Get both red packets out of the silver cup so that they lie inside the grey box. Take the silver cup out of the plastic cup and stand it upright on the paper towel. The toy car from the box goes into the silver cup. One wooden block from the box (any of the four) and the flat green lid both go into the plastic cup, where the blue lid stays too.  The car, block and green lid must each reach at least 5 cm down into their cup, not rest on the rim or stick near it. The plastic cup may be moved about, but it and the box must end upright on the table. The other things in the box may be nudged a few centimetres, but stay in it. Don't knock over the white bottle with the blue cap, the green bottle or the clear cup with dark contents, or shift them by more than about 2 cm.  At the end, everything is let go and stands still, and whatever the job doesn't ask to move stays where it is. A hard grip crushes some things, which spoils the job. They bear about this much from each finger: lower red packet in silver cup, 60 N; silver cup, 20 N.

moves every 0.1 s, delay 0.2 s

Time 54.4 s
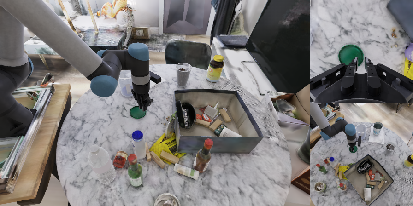C543 R486645389500600498569499428018

R497506498
R497505500
R497503500
R498502501
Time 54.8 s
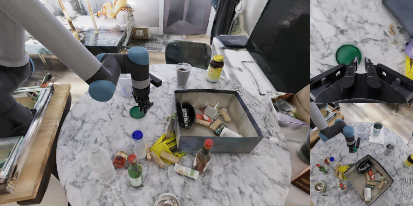C543 R486646387501600500566500425018

hold
hold
hold
hold
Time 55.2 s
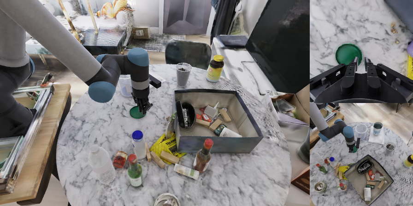C543 R486647388500600501566500425018

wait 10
R500502499
R500505499
R500507499
R499509499
R498510499
R497511499
R497511499
R497511499
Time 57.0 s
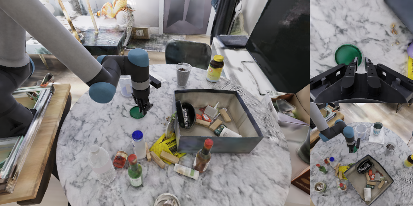C543 R486648388501600500567500425018

R497510499
R497510499
R497509499
R497509499
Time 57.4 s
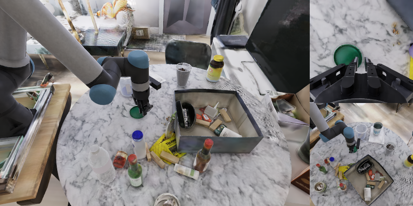C543 R486650388501600500567500425018

R497508499
R497507499
R497507499
R497507499
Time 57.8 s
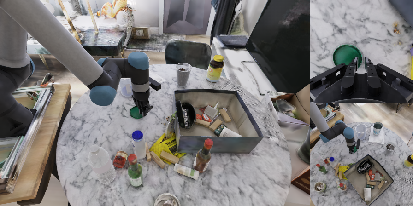C543 R486651388501600500567500425018

R497507499
R498507499
R498506499
R498506499
